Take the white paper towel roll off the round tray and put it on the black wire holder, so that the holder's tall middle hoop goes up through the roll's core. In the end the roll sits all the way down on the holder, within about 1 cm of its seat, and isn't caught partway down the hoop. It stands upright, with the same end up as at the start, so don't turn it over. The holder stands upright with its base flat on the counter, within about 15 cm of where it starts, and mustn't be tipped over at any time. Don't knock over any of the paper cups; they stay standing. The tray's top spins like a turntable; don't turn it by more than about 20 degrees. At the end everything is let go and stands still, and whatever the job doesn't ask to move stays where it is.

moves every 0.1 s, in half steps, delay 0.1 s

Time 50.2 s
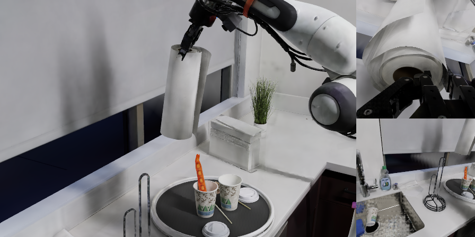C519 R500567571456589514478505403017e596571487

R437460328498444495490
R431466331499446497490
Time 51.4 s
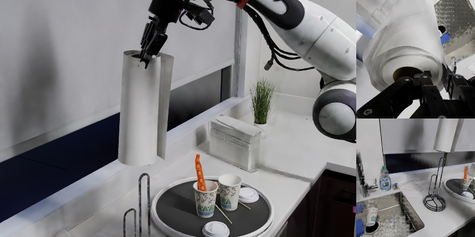C519 R477559511459591492526503403017e589572478

R509510464
R509508471
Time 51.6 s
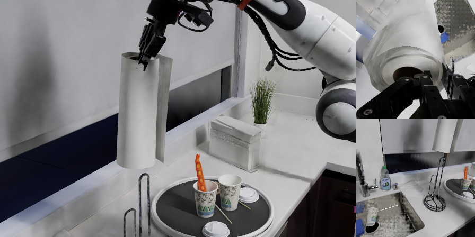C519 R477560509459591491526503404017e590571477

R509506475
R508504477
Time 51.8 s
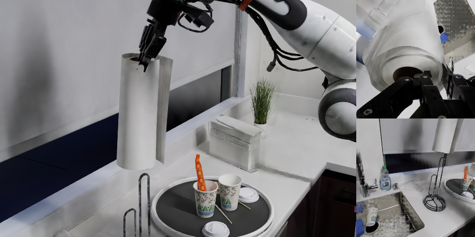C519 R477560508459591491526503404017e591571477

R507504479
R507504479
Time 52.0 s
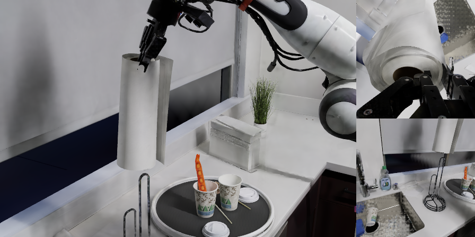C519 R477560508459591491526503404017e591571476

R508506482
R508512486
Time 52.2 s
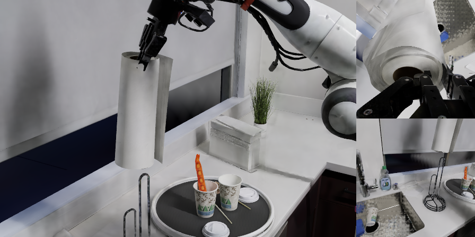C519 R477559506458590492527504404017e592570476

R505518496
R499518502
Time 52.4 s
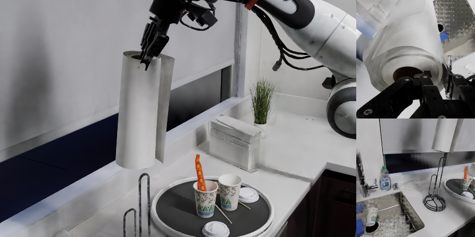C519 R478559505458590492527504404017e594569474

R496514507
R496506507
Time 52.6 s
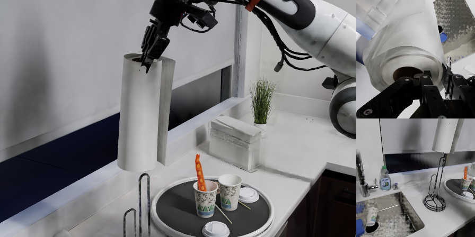C519 R478560504459591492527504404017e595569474

R497500505
R497496505
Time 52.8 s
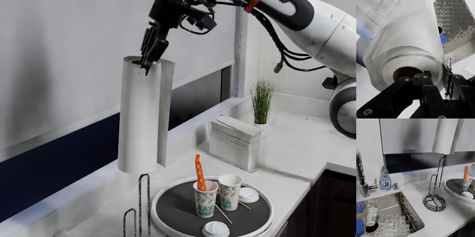C519 R478561505459591492527503404017e595569474

R498494503
R498494503
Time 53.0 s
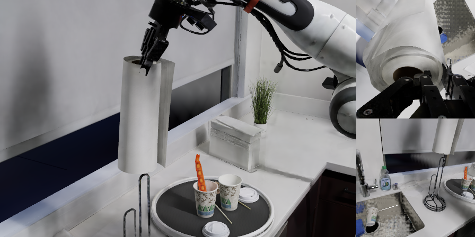C519 R478561505459591492527503404017e595569474

R497494501
R497496501
R497496501
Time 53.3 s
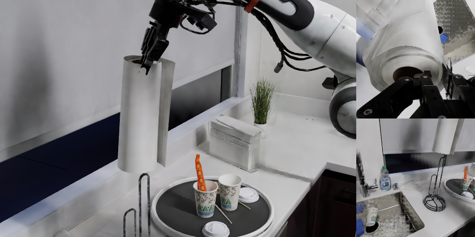C519 R478561505459591492526503404017e595569474

hold
hold
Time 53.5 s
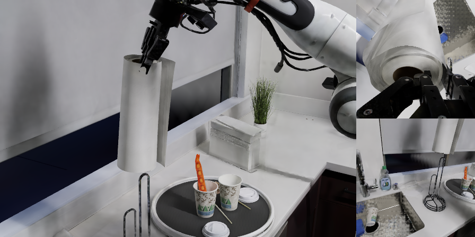C519 R478561505459591492527504404017e595569474

hold
R496502500
